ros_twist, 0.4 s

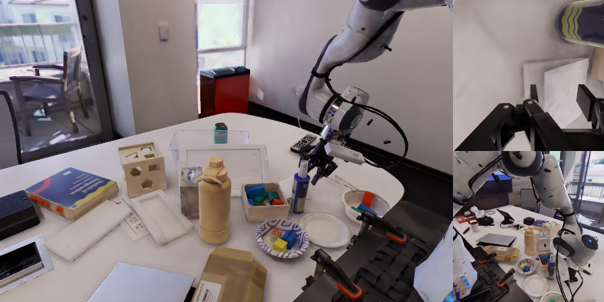R 474 -282 70, 18 28 -94, 52 79 34, 46. Camera 35 516 639, 65 -60 -47, -67 -75 2

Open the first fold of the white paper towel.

twist: {linear: {x: 0.028, y: 0.045, z: -0.015}, angular: {x: 0.00, y: 0.00, z: 0.00}}
gripper: {position: 0.046}
